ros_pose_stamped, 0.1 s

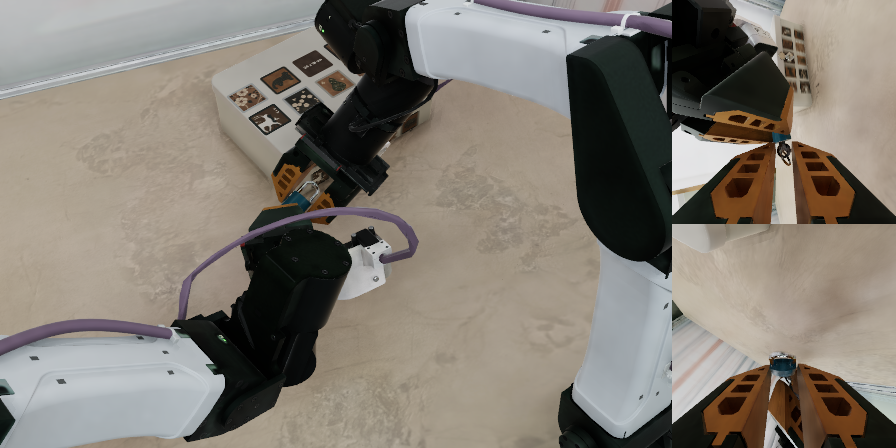R 332 -122 120, 2 60 -80, -75 -52 -41, 22. L 310 -103 117, 90 -29 -31, -34 -4 -94, 13. Camera -120 -12 697, 57 -19 -80, -33 -94 -1
right_pose: {position: {x: 0.3322, y: -0.1221, z: 0.1201}, orientation: {x: -0.864, y: 0.393, z: 0.120, w: 0.293}}
right_gripper: {position: 0.0224}
left_pose: {position: {x: 0.3097, y: -0.1035, z: 0.1167}, orientation: {x: -0.524, y: 0.619, z: -0.498, w: 0.308}}
left_gripper: {position: 0.0131}

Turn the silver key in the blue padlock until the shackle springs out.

right_pose: {position: {x: 0.3253, y: -0.1199, z: 0.1202}, orientation: {x: -0.864, y: 0.392, z: 0.131, w: 0.288}}
right_gripper: {position: 0.0121}
left_pose: {position: {x: 0.3042, y: -0.1040, z: 0.1216}, orientation: {x: -0.590, y: 0.617, z: -0.488, w: 0.183}}
left_gripper: {position: 0.0060}
